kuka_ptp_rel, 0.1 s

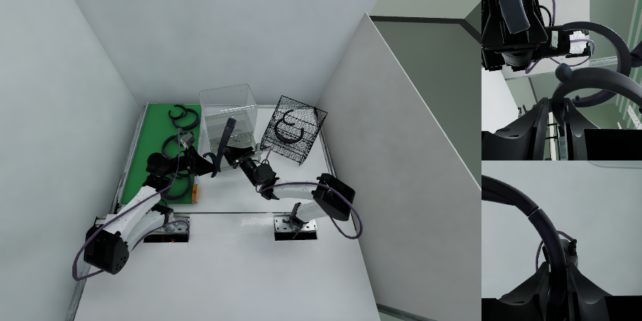R joints 56 79 29 65 23 87, 238 33 314, 78 58 23, 15 18 -97, 15. L joints -16 47 25 37 59 -98, 146 76 334, 17 -98 13, -9 12 99, 12. Camera -164 1 964, 47 -4 -88, -2 -100 4

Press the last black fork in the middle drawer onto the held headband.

R: PTP_REL {A1 -0.01, A2 -0.03, A3 -0.03, A4 -0.01, A5 0.18, A6 -2.21}
R: GRIP(0.0)
L: PTP_REL {A1 -0.24, A2 0.07, A3 0.09, A4 -0.87, A5 0.01, A6 1.97}
L: GRIP(0.0)
